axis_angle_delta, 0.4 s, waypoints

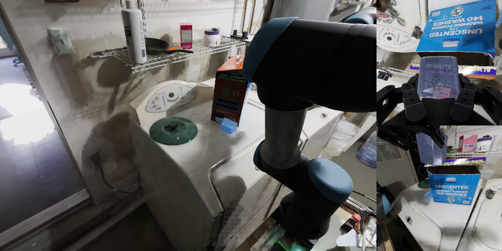R 353 -304 376, 82 -5 -56, -10 97 -23, 57. Camera -19 537 558, 64 -51 -57, -61 -79 2

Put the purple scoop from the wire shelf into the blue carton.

position: 0.0 0.0 -1.9; rotation: 0.70 -0.38 0.61 0.6; gripper: 1.7
